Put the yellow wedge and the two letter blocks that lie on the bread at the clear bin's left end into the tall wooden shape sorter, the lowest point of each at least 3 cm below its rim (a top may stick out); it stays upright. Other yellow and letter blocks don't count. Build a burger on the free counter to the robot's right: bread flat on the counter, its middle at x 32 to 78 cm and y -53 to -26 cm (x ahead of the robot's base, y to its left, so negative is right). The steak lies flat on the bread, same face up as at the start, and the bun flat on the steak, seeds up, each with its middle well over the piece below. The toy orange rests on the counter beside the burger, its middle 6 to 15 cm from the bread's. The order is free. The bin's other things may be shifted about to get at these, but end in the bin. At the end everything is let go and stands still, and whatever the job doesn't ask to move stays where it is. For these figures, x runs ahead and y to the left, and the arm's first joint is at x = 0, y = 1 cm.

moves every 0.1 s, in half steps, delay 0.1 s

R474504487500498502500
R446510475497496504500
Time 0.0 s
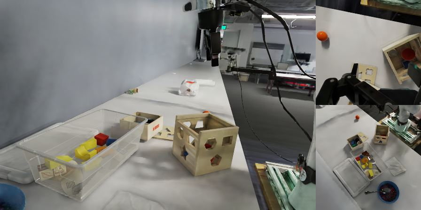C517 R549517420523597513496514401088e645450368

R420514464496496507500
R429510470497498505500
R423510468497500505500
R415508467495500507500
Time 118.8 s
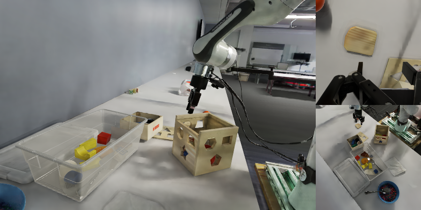C517 R541575466480597490498489401072e615451389

R441476439499462494500
R447478447499464494500
R442478444500460492500
R440480443502458492500
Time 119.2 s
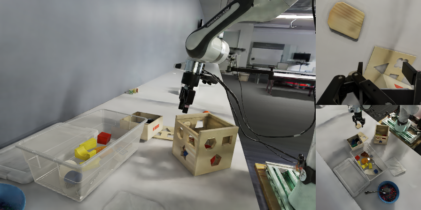C517 R533572457485598487514489402072e614452387

R443482448501460494500
R439484445501458494500
R438482445502456492500
R443484450502460492500
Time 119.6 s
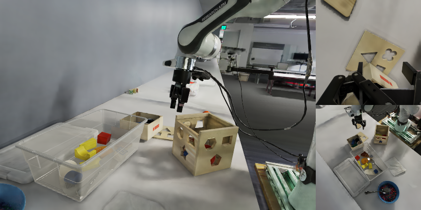C517 R524569448492599485531488406072e611452386

R437482447502460492500
R436482444502458492500
R441484450502460492500
R437484449502458492500
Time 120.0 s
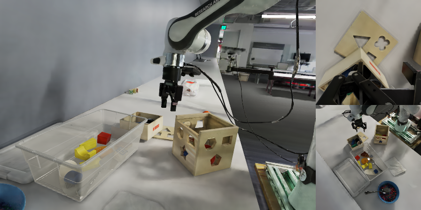C517 R515566439499599486547488413072e607453386

R433482446502456492500
R438484451501460494500
R433482446501458494500
R432482444501456494500
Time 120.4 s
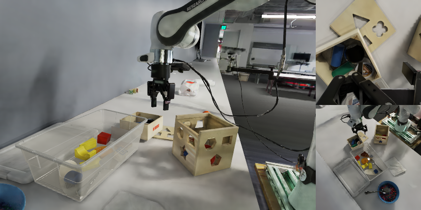C517 R506563431506599488562487422072e602455386

R437484449503460495500
R433482446503458495500
R432482444504456493500
R435484448503460495500
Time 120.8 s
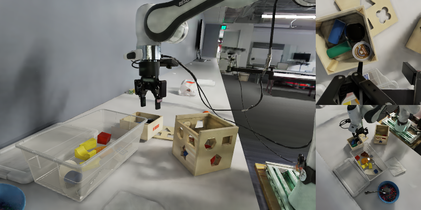C517 R498560423511599492575487435072e597457385

R431488446503458495500
R428492443503456495500
R435494448503460495500
R433512446503460495500
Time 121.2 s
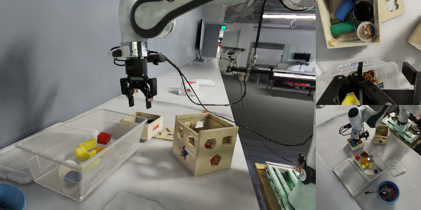C517 R489558415515599498585486449072e590460384

R433528446503458495500
R437536449503460495500
R447558457501466496500
R460572466501472496500
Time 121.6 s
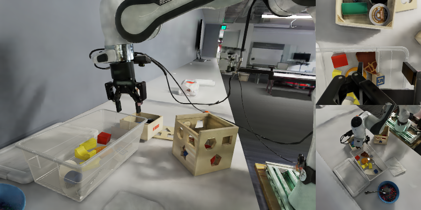C517 R480562407517598504592485464072e583464383

R468576475498476498500
R473560482498482502500
R478552487497486504500
R482542490497488504500
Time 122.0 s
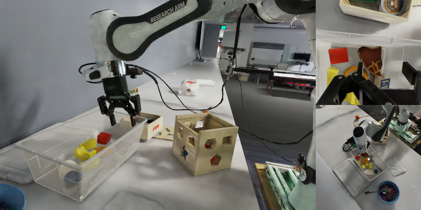C517 R478572404520598507594482471072e577469383

R485538491497490505500
R487530491497490505500
R490528490497492505500
R494524491495492505500
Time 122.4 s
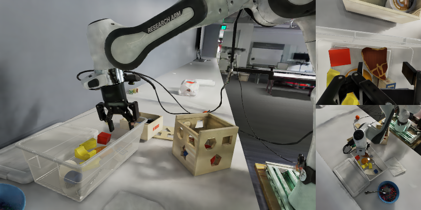C517 R476577404520598508595483473072e575471383

R496524489495492503500
R496524489495492503500
R498524489497492505500
R496524491497492505500
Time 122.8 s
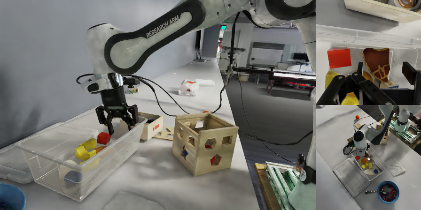C517 R476580404521598508595482473072e574472384

R498520491497494505500
R500514490497494505500
R500508490497494505500
R500504490497494504500
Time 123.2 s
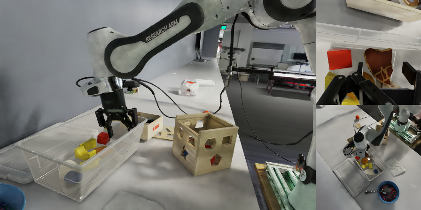C517 R476583404520598508595483474072e573472384

R500504490497494504500
R500504490497494504500
R500504492497494504500
R503500495497496504500
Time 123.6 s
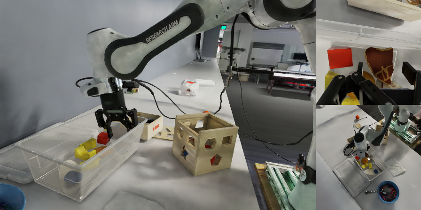C517 R475583404519598508595483475072e573472384

R504498499
R506494501
R506492501
R504492499
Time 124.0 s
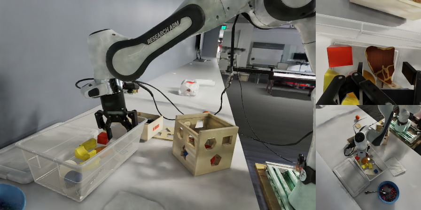C517 R475584403518598507596484476072e574472384

R502496498
hold
hold
hold
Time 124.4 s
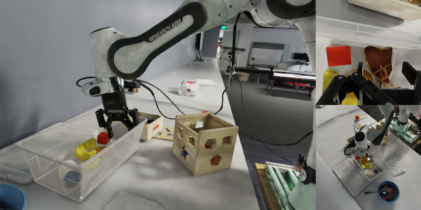C517 R476583403518598507596484477072e575471384

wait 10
R494512499
R492522498
R492520498
R494524499
R496524499
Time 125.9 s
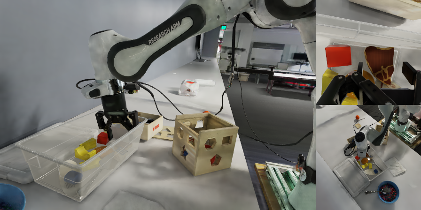C517 R476585403518598507596484477072e574472384

R496524501
R498524500
R500524500
R502522500
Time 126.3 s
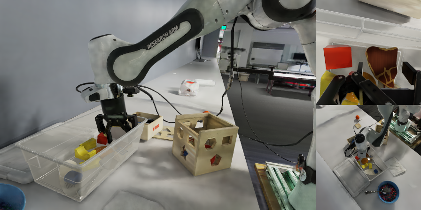C517 R476588403518598507596484477072e573473385

R504520501
R504514503
R504508503
R502504502
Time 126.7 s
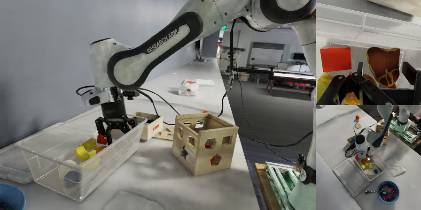C517 R476590403518598506596484477072e572474385

R502504502
R502504502
R502504502
hold
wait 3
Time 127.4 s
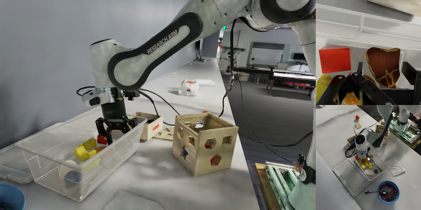C517 R476591403518598506596484476072e572474385

R500500502500500498460
R500500502500500498460
R500500502500500498460
R500498502500500500460
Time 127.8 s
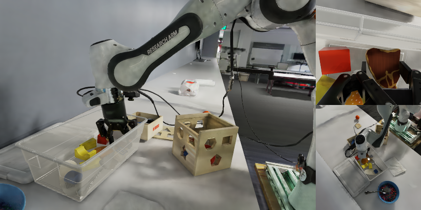C517 R476591403518598507596484476060e572474385

R500500500500500498460
R500500500500500498460
R500500500500500498460
hold
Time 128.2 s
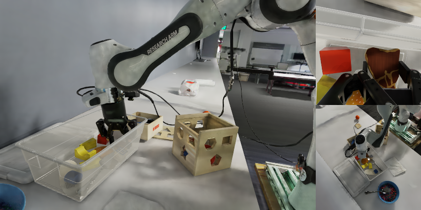C517 R476591403518598507596484476058e572474385

hold
hold
hold
hold
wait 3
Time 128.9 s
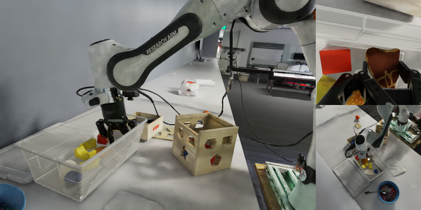C517 R476591403518598507596484476058e572474385

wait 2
R495454497
R489410496
R483368493
R482340490
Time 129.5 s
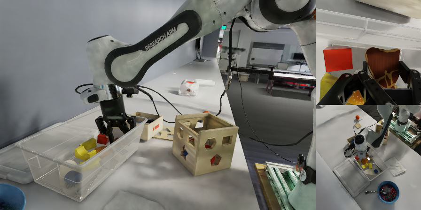C517 R475586403520598507595483476058e572474384

R496330497
R509332506
R539358528500498502490
R564380549
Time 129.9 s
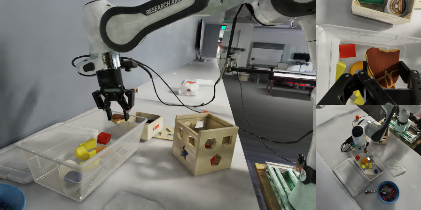C517 R474563405519598509595483474058e577469383

R579420563500496500490
R588452568502494500490
R593476563502494500490
R574490537500492500490
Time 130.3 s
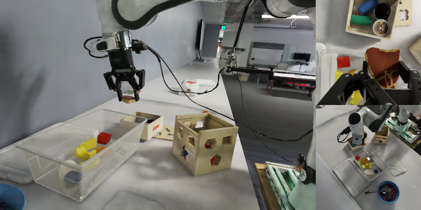C517 R482551415520597511595483472058e584464384

R570494536502492502490
R569498540503492505490
R578498550503492505490
R564498537501494506490
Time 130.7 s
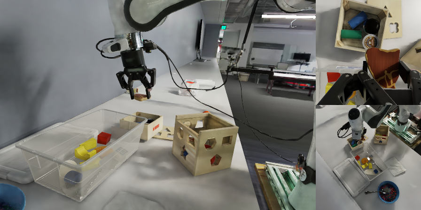C517 R491551422523597512594481472058e589460384

R568496540501494506490
R569496542503492507490
R577498552503492505490
R562498537503492507490
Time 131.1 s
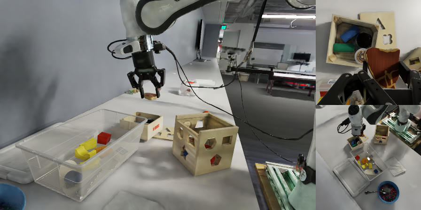C517 R500551430524596514594481471058e595457384

R564498539503492507490
R567500542503492507490
R576502550503492507490
R560502534503492507490
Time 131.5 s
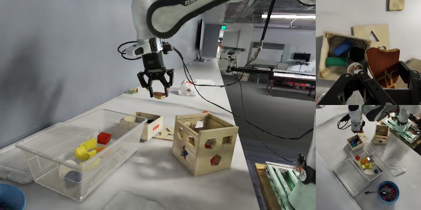C517 R508551438524596516594481471058e599455384

R562508537503492507490
R564512539503492507490
R572518547503492507490
R557514534501492506490
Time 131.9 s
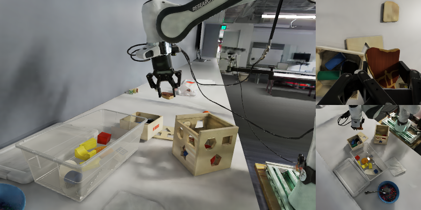C517 R516553446525595518594481471058e604454384

R559520534501492506490
R556528536501492506490
R563536543503492507490
R551528532501494506490
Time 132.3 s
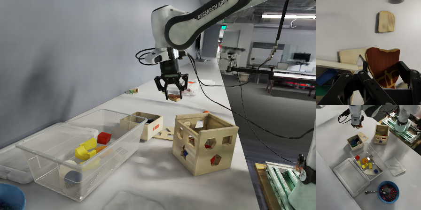C517 R524557453525595519594481471058e606453385

R551534531501494506490
R549538532500492508490
R550544534500492508490
R542538527500492508490
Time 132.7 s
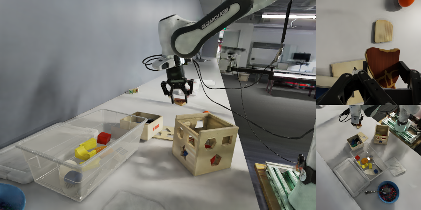C517 R531563460525595519594481470058e607453386

R535536521501492506490
R527534516501492506490
R522534514499494506490
R520532514499494506490
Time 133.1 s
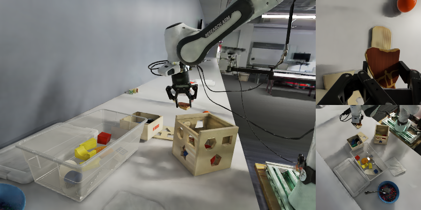C517 R537568464525595520594481471058e608453387

R516528513499494506490
R512522513501492506490
R510520510501492506490
R509518508499494506490
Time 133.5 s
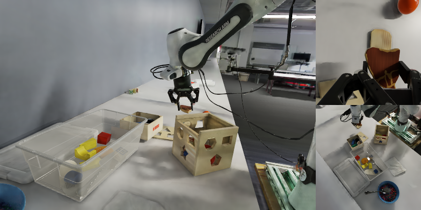C517 R539572466525595520594481471058e607454389

R509518506499494506490
R509516508499494506490
R507512505499494506490
R505508503501494506490
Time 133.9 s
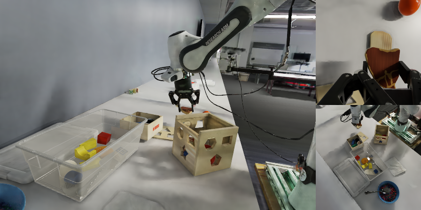C517 R541574468525595520594481471058e606454389

R502504500501494506490
R500504498500494508490
R500502498498494508490
R502502498499494506490
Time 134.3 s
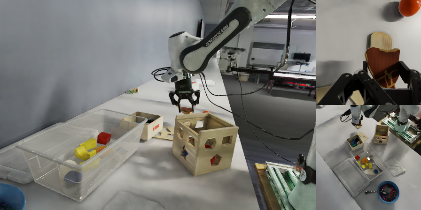C517 R541575468525595520594482471058e606454390

R503500496499494506490
R503498495
R502494492
R502494490
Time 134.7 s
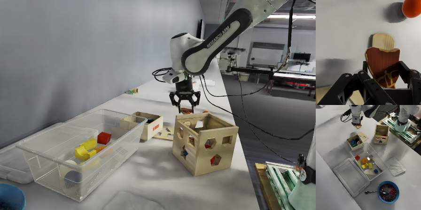C517 R541576469522595521595483473058e607454390

R500494492
R497498493
R496500497
hold
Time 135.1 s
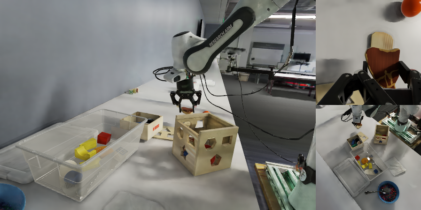C517 R541575468521595521595484474058e608453389

hold
hold
hold
hold
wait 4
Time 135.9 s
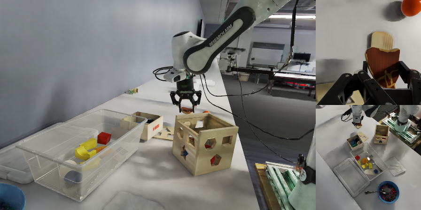C517 R541575468521596520595484474058e608453389

hold
hold
hold
hold
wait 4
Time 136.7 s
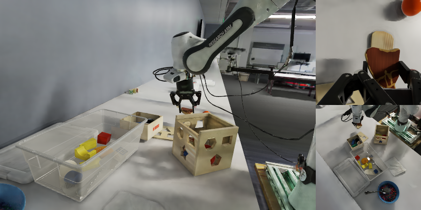C517 R541575468521596520595484474058e608453389

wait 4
R517516516
R529530528
R529530530
R530538533
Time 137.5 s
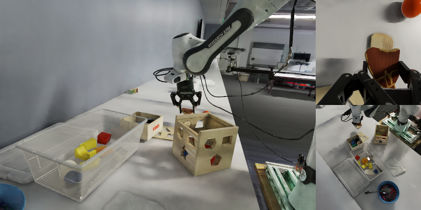C517 R543577470522596520595484474058e607454390

R527538528
R526538525
R521530518
R518528514
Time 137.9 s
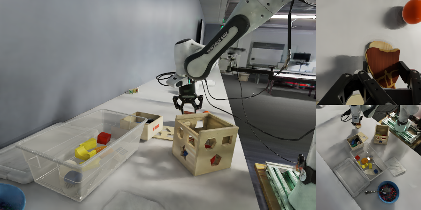C517 R546582474522596519595483473058e605455393

R515524509
R515524507
R515522507
R515522507
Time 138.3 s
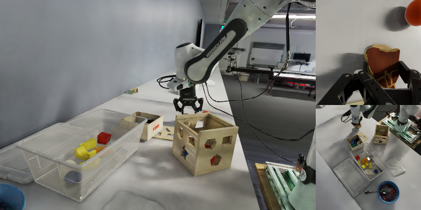C517 R547585475522596518595483473058e604456395

R513522505
R511520504
R512514502
R512508502
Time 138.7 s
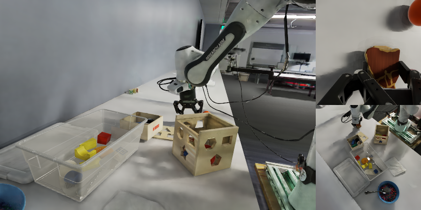C517 R547588475522596518595483473058e602457396

R512504502
R512502502
R512502502
R512500502
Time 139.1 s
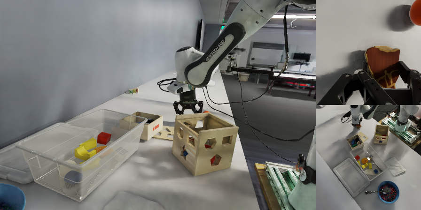C517 R547589476522596518595484473058e602457396

R508498500
R504496499
R501494496
R499492496
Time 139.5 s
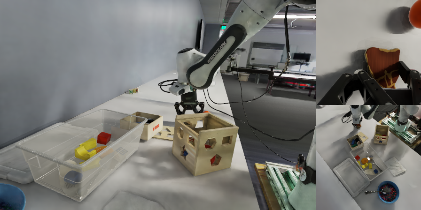C517 R549590476521596520595484474058e602457396

R499494496
R500496498
hold
hold
